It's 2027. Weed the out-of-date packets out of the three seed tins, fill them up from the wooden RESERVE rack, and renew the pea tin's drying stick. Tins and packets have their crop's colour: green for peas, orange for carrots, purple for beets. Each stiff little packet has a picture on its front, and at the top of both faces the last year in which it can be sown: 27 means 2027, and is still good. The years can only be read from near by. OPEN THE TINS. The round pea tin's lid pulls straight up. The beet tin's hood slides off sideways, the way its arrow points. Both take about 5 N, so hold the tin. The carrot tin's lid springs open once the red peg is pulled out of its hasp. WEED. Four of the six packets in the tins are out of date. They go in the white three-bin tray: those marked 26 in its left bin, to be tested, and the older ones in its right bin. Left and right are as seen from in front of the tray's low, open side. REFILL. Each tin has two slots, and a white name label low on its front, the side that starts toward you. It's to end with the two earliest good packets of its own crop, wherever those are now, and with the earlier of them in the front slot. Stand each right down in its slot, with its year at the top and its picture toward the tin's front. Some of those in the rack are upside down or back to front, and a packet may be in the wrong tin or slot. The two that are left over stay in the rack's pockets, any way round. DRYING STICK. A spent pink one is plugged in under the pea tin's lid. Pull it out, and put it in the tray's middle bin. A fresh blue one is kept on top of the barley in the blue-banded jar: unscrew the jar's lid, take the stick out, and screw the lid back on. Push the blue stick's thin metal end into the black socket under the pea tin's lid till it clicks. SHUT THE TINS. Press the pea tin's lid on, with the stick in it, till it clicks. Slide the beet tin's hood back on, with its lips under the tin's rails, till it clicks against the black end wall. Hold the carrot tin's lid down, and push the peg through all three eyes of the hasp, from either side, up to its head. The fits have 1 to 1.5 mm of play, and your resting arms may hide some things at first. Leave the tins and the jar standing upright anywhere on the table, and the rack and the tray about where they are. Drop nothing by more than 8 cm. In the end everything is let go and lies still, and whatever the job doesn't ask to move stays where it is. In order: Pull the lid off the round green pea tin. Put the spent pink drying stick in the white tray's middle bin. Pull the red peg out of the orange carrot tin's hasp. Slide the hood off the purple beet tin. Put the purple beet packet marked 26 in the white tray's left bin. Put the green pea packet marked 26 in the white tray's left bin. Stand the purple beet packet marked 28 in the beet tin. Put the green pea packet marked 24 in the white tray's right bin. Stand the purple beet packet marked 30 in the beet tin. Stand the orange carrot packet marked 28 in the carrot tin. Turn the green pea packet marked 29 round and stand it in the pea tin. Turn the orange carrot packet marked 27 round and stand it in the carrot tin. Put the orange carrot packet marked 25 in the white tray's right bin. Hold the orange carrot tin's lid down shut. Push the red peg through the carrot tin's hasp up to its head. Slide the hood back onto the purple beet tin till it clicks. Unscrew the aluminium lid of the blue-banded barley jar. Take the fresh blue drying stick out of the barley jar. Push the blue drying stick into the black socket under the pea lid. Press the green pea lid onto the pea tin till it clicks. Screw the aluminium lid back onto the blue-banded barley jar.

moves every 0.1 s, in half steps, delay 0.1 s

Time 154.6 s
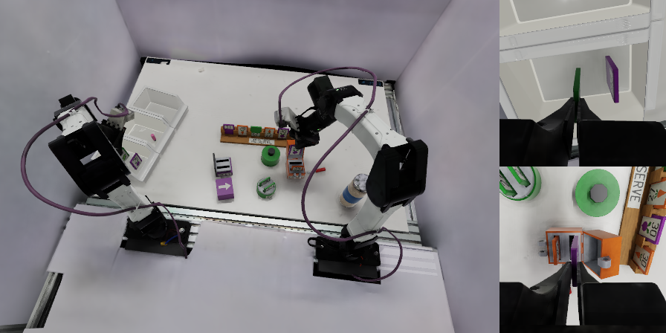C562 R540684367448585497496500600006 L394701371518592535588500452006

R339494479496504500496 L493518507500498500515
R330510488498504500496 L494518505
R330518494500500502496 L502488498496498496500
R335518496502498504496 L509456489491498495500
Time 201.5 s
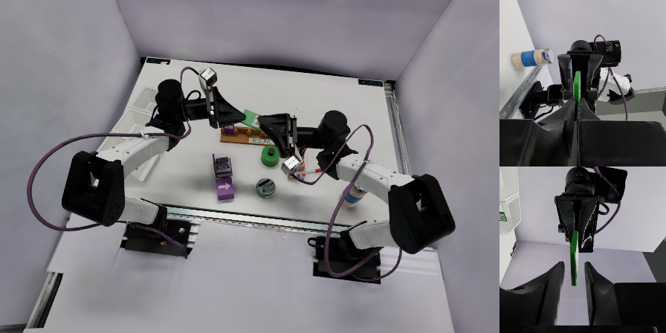C562 R510645361400498501502402482022 L503644368599500516502402482005

R500500498500498502479
R500500498500498502486
hold
L502500498500500502515
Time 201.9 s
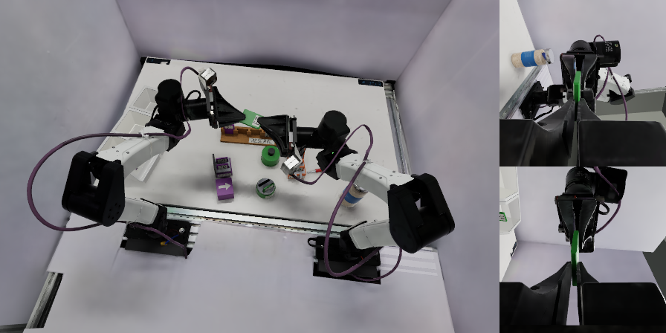C562 R510645361400497501502402483006 L503644368599499516502402483005

L502500498500500500515
R502498496 L502500498500500500513
L502496498
R502504498 L472496499502504500500
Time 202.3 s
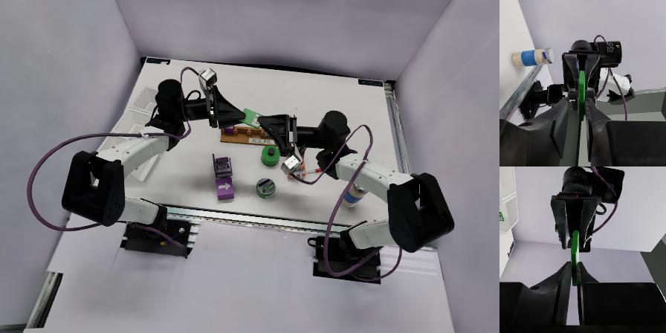C562 R510644361400496501504402481006 L503644368599500516503401484019

R502506498 L441496498500506502500
R506540497468508483496 L439514511519506512500
R512574497440516470496 L453532515538506520500
R519594488421524458496 L497560525573514540500
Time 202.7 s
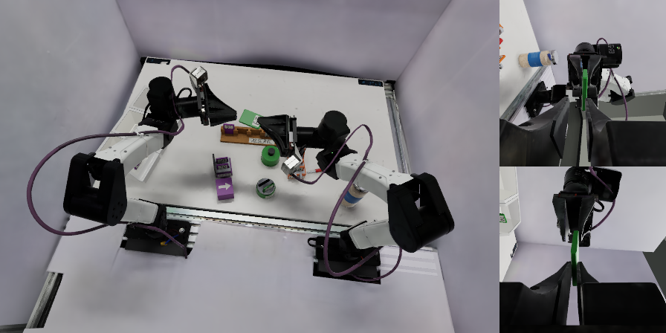C562 R511648361400500502499400491006 L495647372598503519507402480019

R522598482416530451496 L526580539599520556500
R525598475416528445496 L547600559606528569506
R527598473415528441496 L557620566605530579506
R539608470412534431496 L564630574604542585505
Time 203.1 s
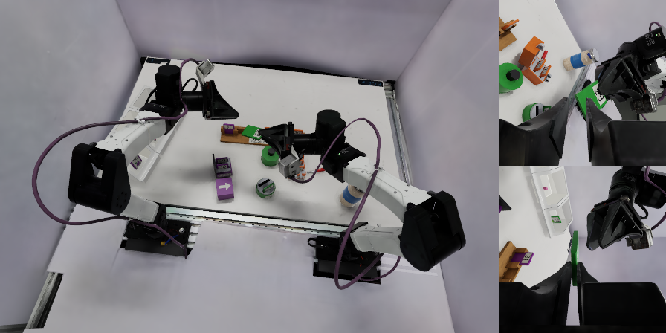C562 R512658358403523509480406527006 L500656378597519514524422442024

R550616462409542421496 L565634577602550588500
R554618456412540409496 L564634575600564588500
R555620452413538403496 L562632568594572586500
R552616446419530400496 L563622558581576578500
